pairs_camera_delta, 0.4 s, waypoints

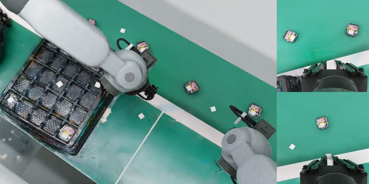R 302 145 932, 25 6 97, 73 64 -23, 14. L 39 -15 979, 25 8 96, 69 68 -24, 22. Camera 973, 0 -33 -94

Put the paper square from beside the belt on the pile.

R: position x=-105 y=-23 z=+8 rotation rx=+0.2 ry=+0.5 rz=+3.2 grip=-1 | L: position x=+7 y=-86 z=+21 rotation rx=+0.2 ry=-2.6 rz=-8.0 grip=+1
